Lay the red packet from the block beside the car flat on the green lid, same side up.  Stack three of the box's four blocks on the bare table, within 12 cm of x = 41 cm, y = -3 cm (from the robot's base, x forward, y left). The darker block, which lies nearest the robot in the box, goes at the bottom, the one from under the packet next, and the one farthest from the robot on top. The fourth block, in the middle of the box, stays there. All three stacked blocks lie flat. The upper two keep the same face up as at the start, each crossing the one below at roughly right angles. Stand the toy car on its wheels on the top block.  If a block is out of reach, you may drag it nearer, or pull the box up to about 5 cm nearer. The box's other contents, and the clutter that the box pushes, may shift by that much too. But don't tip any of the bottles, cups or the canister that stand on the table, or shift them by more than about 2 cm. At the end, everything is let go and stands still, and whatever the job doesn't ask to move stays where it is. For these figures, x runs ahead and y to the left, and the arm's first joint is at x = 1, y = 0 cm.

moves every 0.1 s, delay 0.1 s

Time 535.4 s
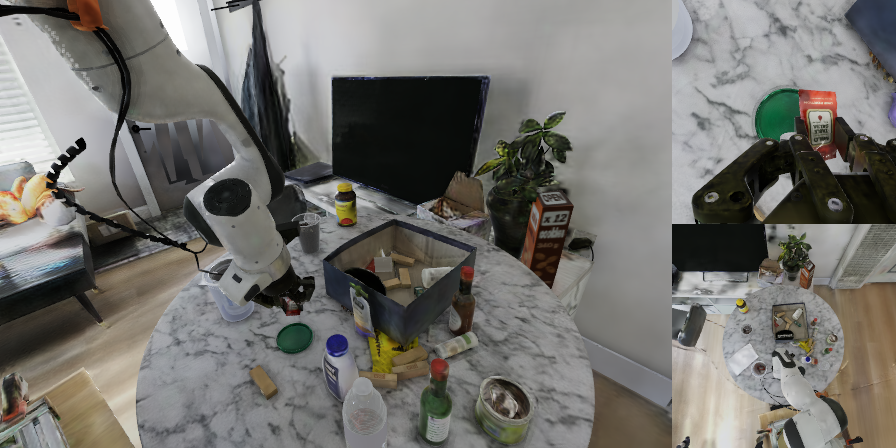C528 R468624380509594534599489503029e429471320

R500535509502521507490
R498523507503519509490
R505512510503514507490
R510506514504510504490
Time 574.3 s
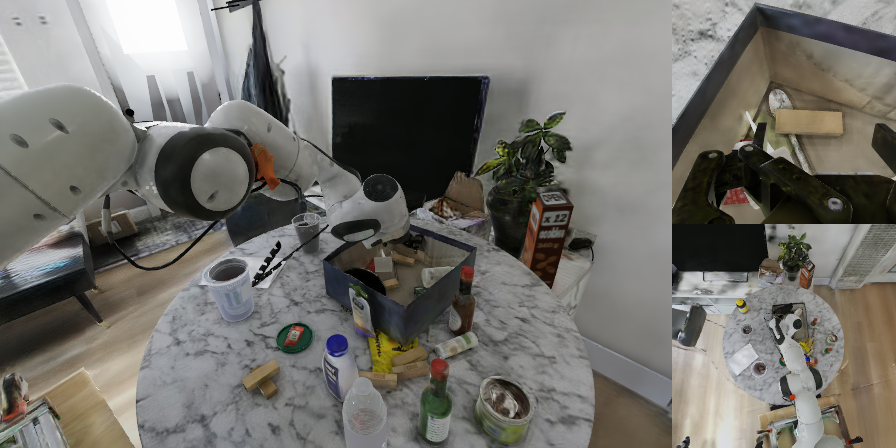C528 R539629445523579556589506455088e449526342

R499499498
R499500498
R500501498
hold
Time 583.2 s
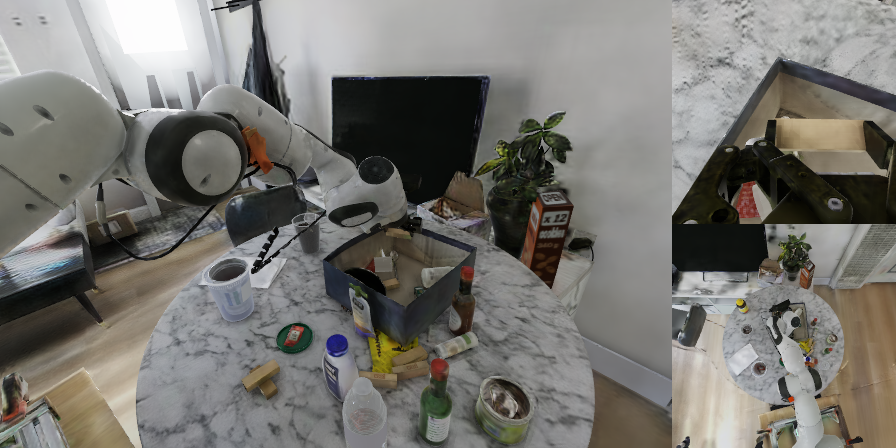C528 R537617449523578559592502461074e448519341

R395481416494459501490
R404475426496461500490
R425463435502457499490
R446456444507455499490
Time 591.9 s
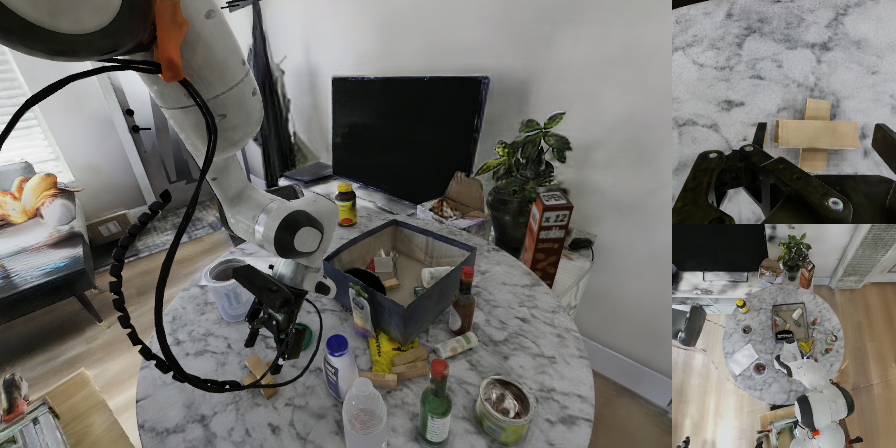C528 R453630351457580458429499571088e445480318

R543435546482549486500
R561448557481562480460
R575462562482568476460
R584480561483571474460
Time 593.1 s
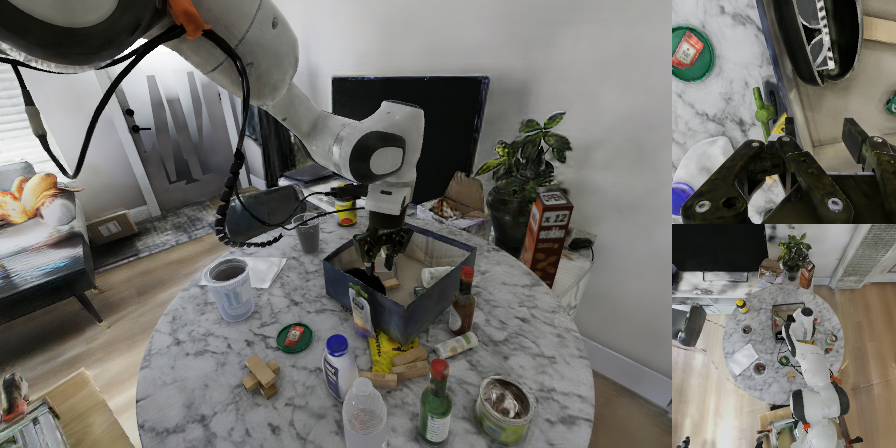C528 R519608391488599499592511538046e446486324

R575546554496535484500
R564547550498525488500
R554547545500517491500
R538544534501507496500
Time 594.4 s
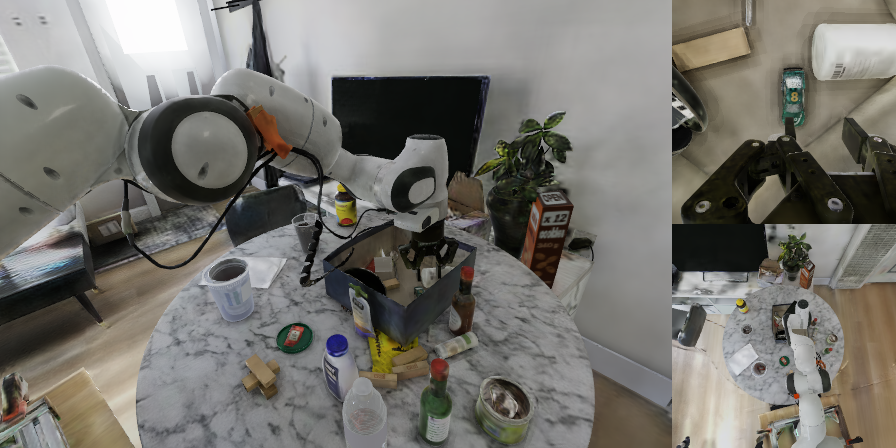C528 R549626405507600499600493502046e455520336

R489508506500498503500
R492506504
R496504502
R498503500
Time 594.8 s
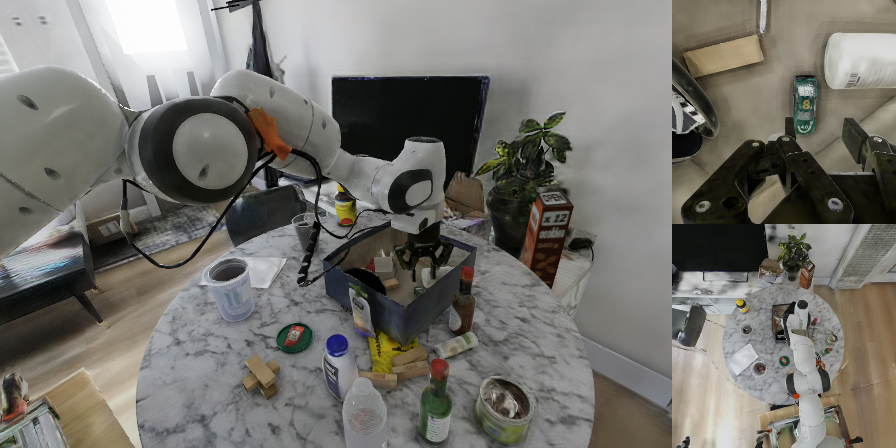C528 R546628407504600501600496503046e455520336

R499502499
hold
hold
R502500500
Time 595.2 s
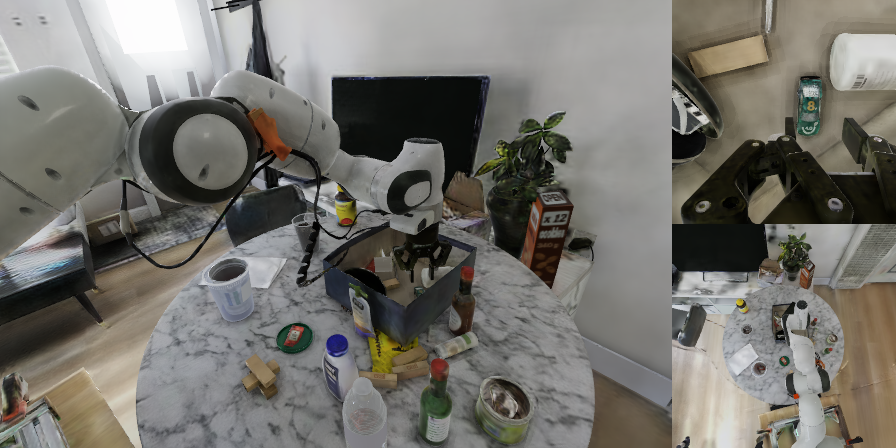C528 R545628406503600500600497504046e455521336

R503500500
R503499501
R503499501
R502500502
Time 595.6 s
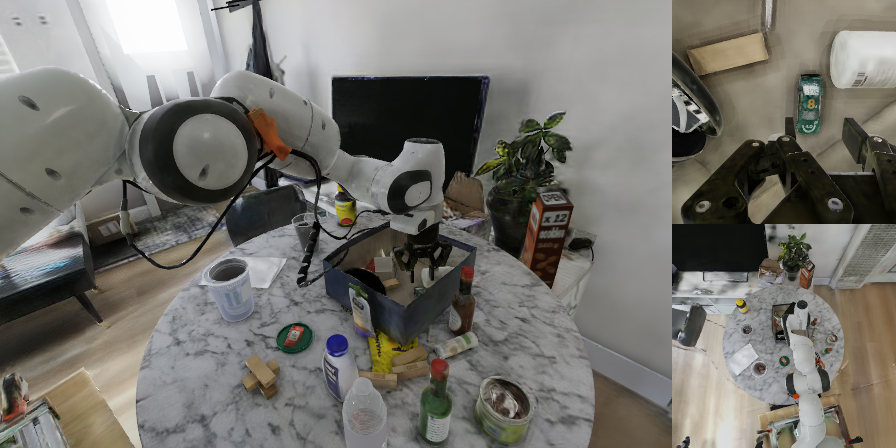C528 R545628406503600500600497504046e455521336

R501500501
hold
hold
hold
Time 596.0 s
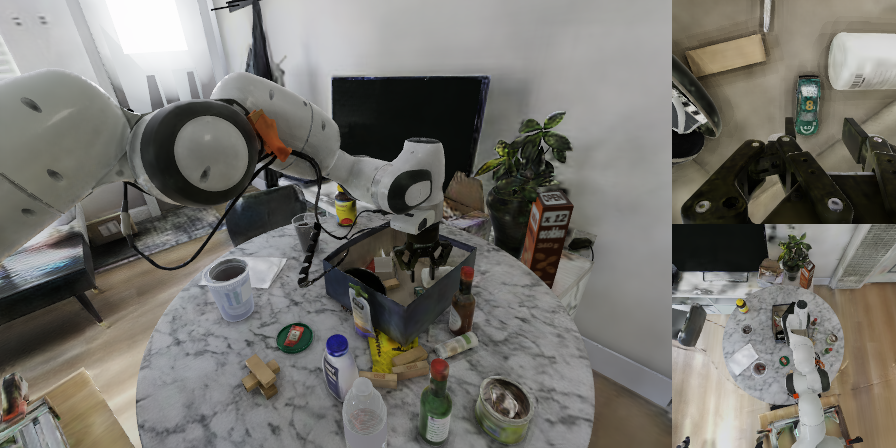C528 R546628406504600500600496504046e455522336

hold
R501508500
R501517501501499499500
R502523501
R504527502
R506525504
R508522505502499498500
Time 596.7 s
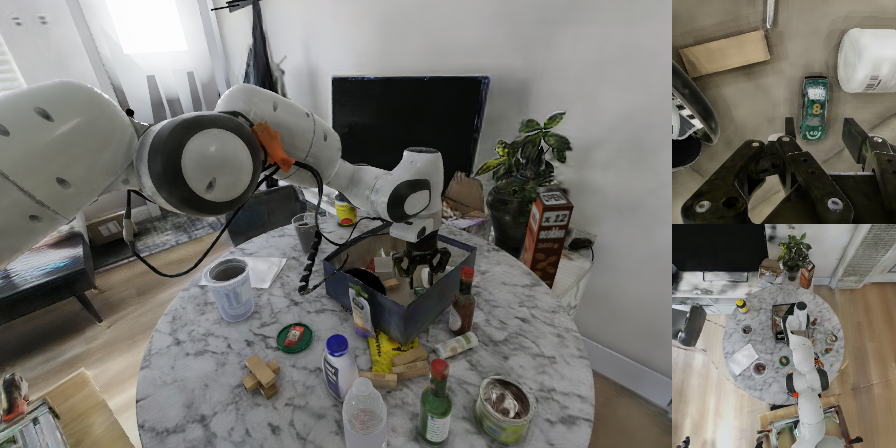C528 R545634406503600499600497504046e455525337

R509519505502499498500
R510517505503499498500
R509515503503500498500
R507513501
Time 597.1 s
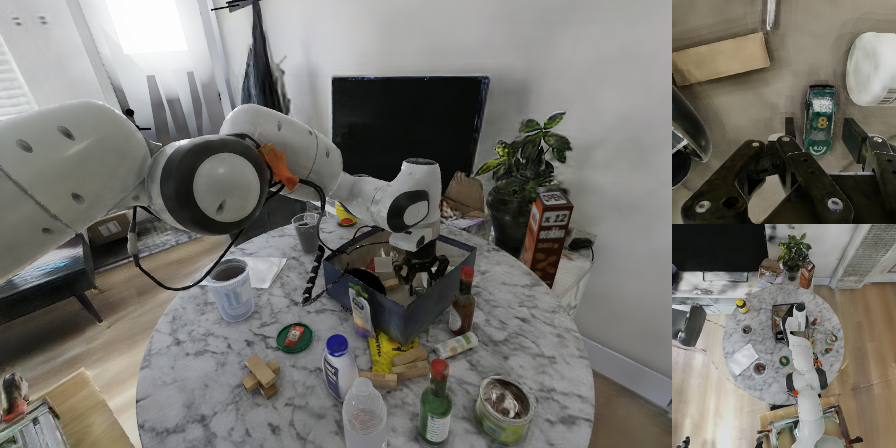C528 R545640406504600498600496506046e455531337

R505509499502500499500
R503506498
R503502499
R504500500
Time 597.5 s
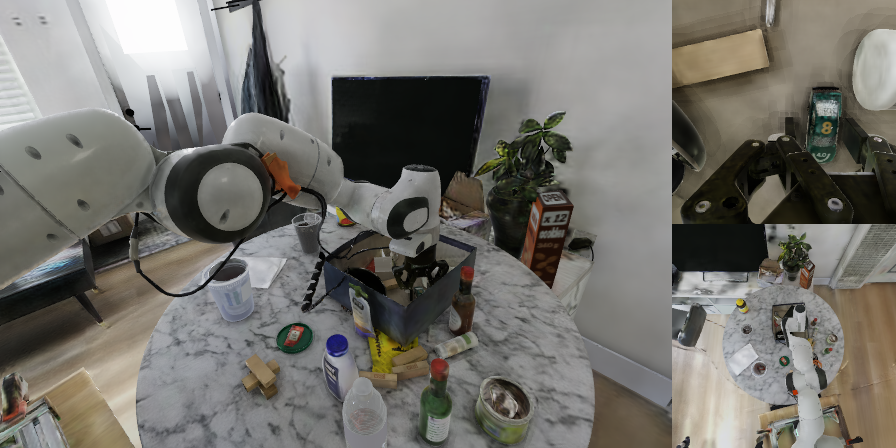C528 R545643406504600498600496505046e456533337

R504500500
R503500500
R504500500
R503500500
R502501499
hold
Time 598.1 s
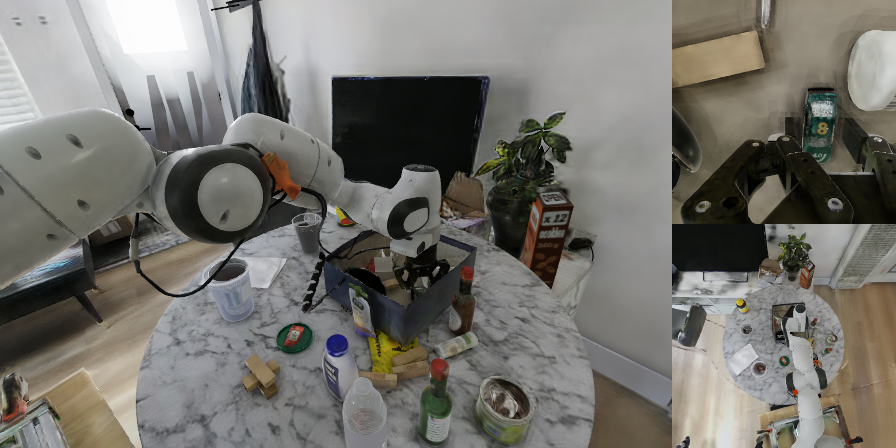C528 R546643406505600499600495505046e456533336

R498501499
R497500499
R497499500
R498498500
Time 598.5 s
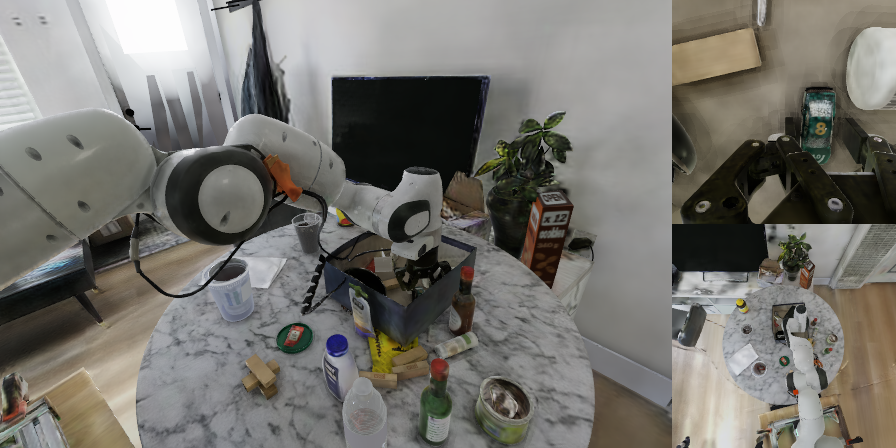C528 R546644406505600500600495505046e456533336

R499497499
R499497499
R499497499
R499497499
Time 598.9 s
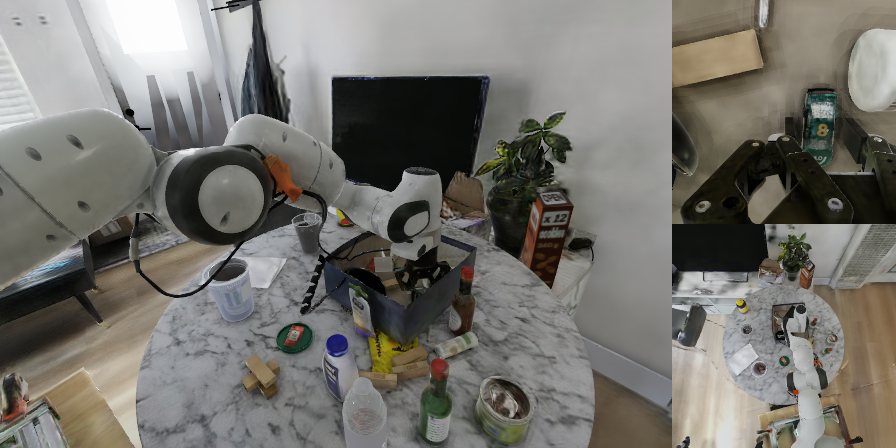C528 R546644406505600501600495505046e456533336

R499498499
R499499499
hold
hold
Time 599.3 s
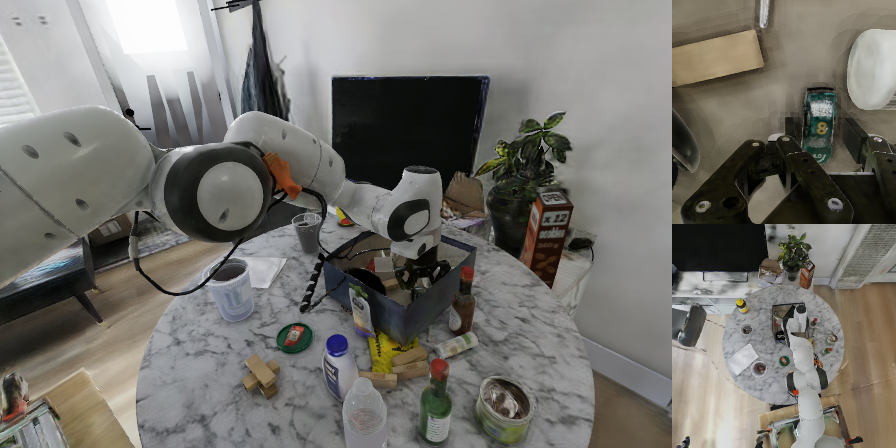C528 R546643406505600501600495505046e456532336

hold
hold
hold
R500500500499500500460
R500500499499500500460
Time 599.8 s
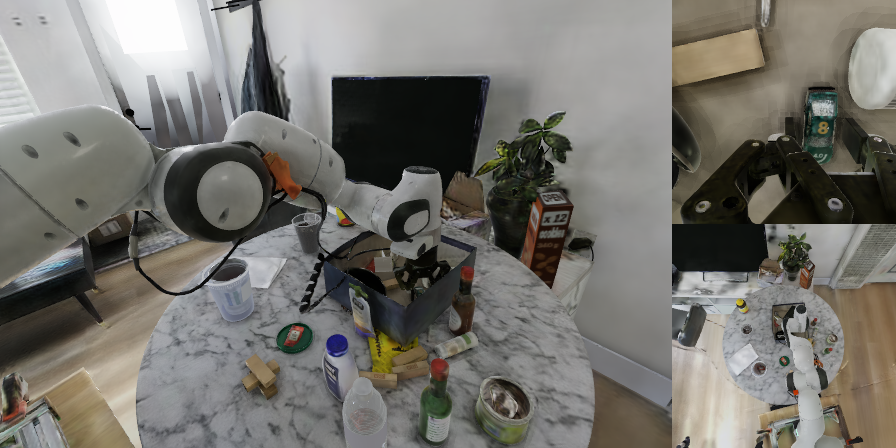C528 R546643406504600501600495505044e456532336

R500500500499500500460
R500500500499500500468
R500500500499500500474
R500500500499500500474
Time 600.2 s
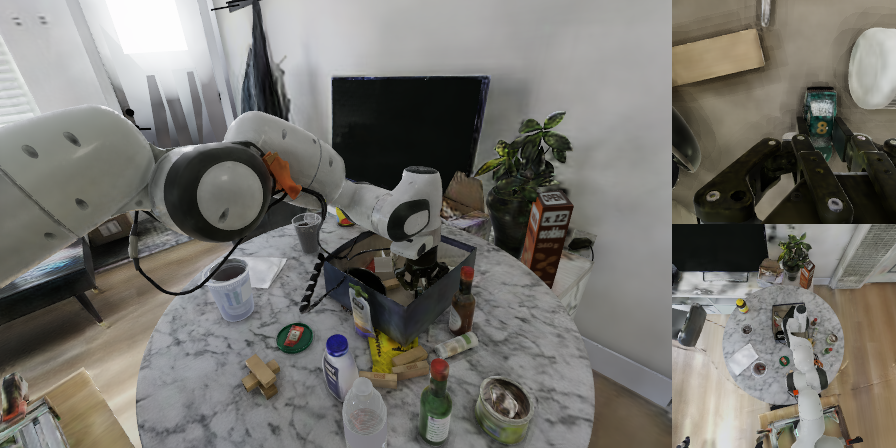C528 R546643406504600500600496505026e456532336

R500500500500500500474
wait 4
R500495500
R499490499
R494480495499500501490
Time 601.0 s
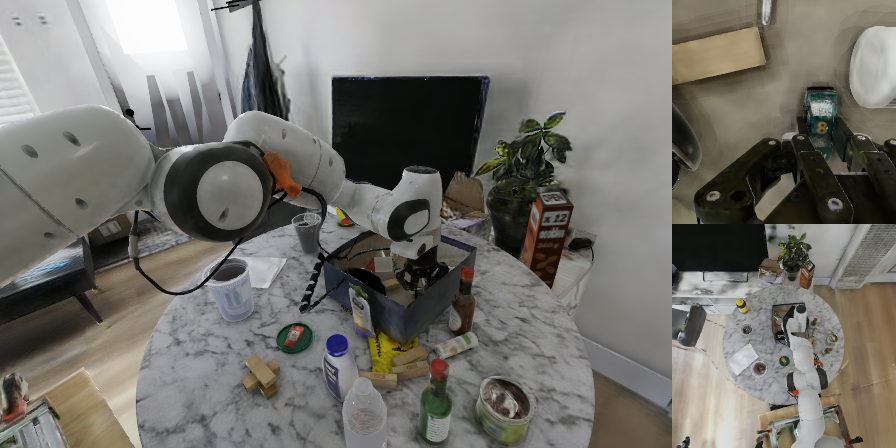C528 R546643406504600500600496506026e456531336

R489472491
R473457479499498502490
R472463479499498502490
R459452469499496502490
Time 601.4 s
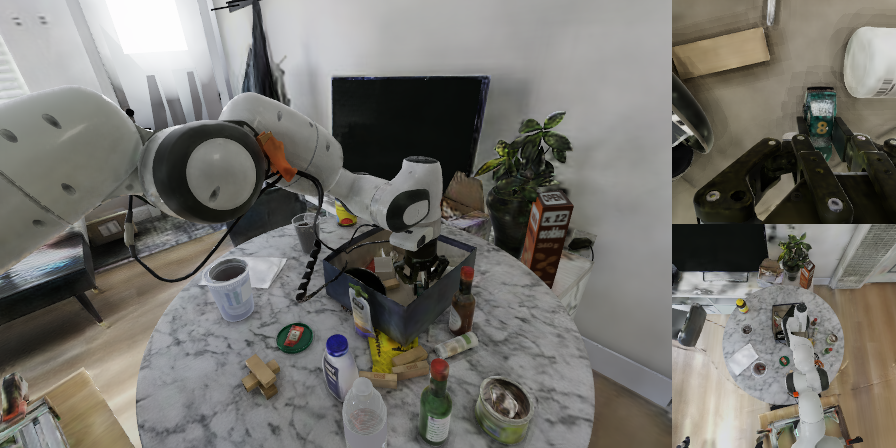C528 R544636405504600500600496506026e455524336

R446445459500492501490
R441449456501490500490
R424442444502487500490
R425459441500488501490
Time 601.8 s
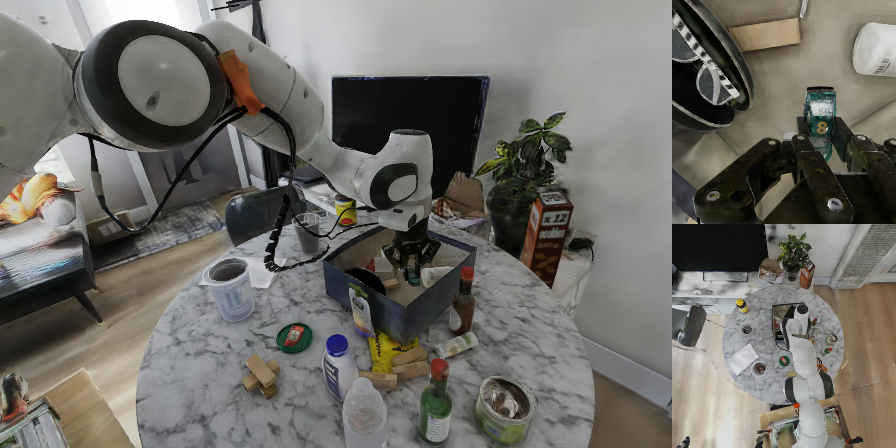C528 R537619401505600502599495514026e448502333

R421465438500486500490
R421471438501484498490
R429468449503481495490
R432462457505480494490
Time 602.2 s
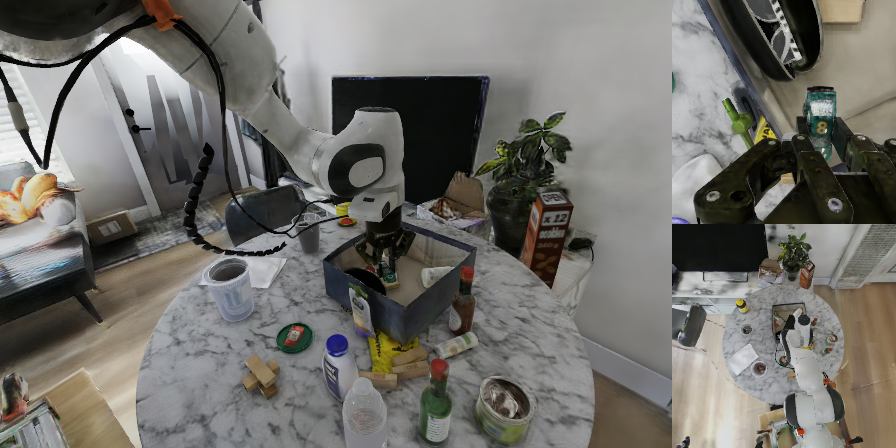C528 R519608388505600503596495528026e437479324

R431467459504480494490
R431474460504480494490
R430487459503480495490
R429496460503480495490
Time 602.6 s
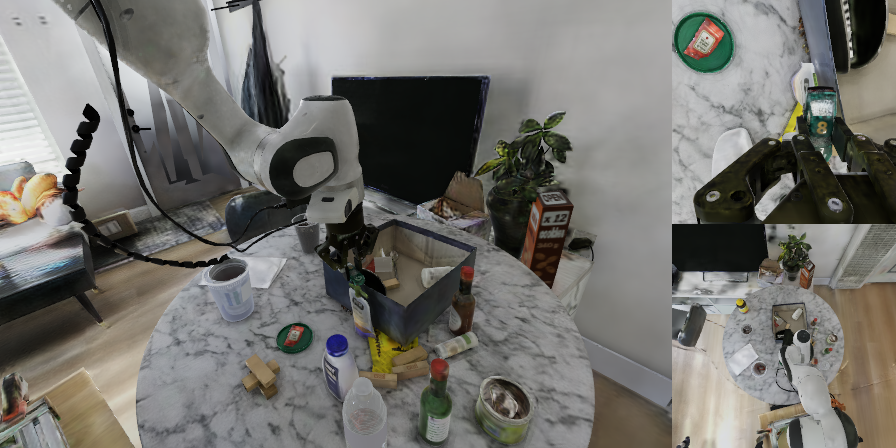C528 R499601378507600506588491547026e426465312

R431507461503482496490
R434515464502483496490
R441525469501486497490
R448532474501488498490
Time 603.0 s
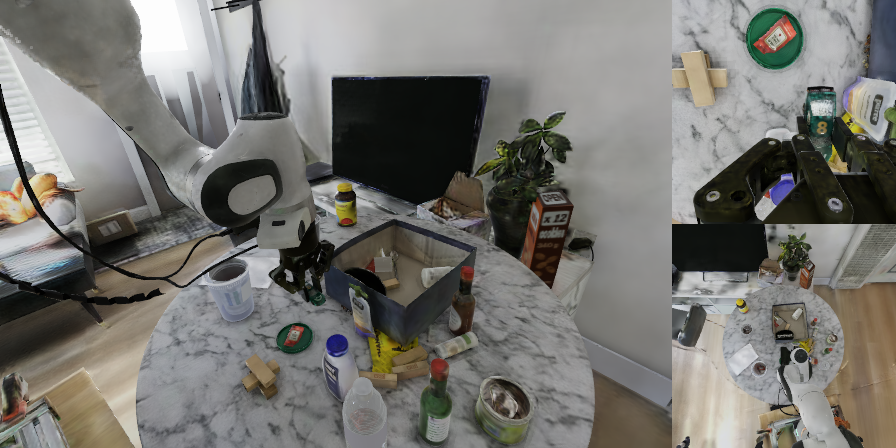C528 R478605367507599508577490563026e418459304

R458540481500490499490
R467545485500492499490
R478546491499496500490
R486546494499499501490
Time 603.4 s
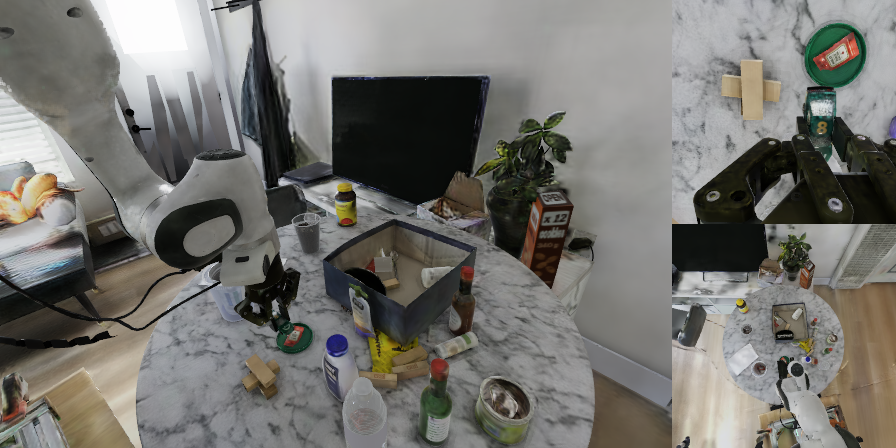C528 R463616360505600506569492572026e417460305

R491535494498501501490
R494524493498502502490
R500512497
R505504502501503499490
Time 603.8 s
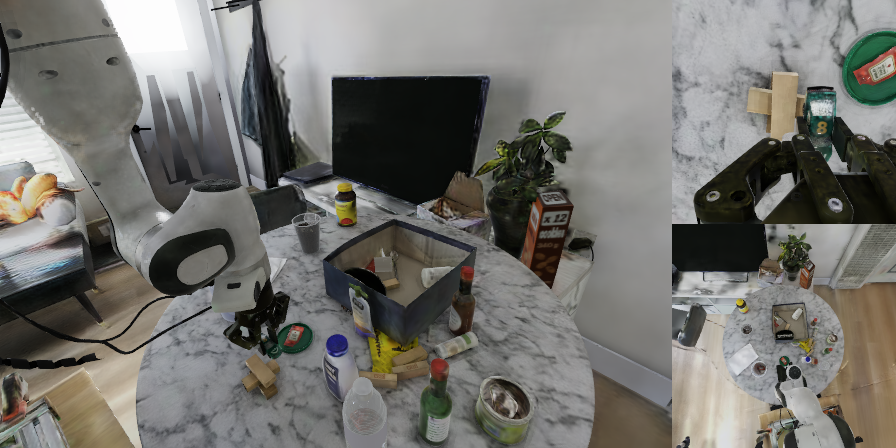C528 R457626356502600502568497573026e421464312

R507501504502503499490
R508500504502503498490
R508500504502502498490
R508500504502502498490
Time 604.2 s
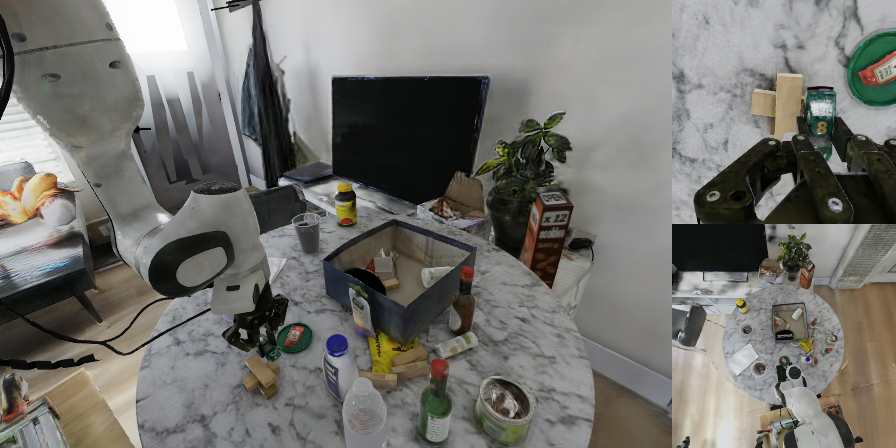C528 R456627356502600502569498573026e421464313

R507501503
R506501502
R504502501
R503502501
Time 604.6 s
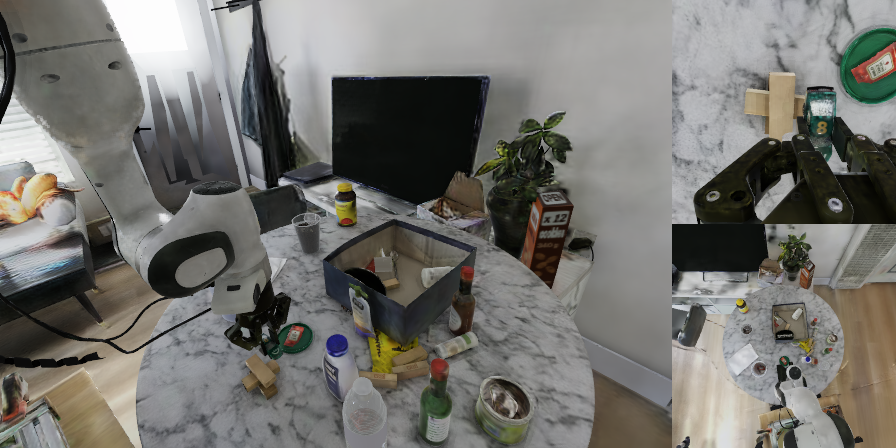C528 R458626357503600503570496571026e421464313

R502502501
hold
hold
hold
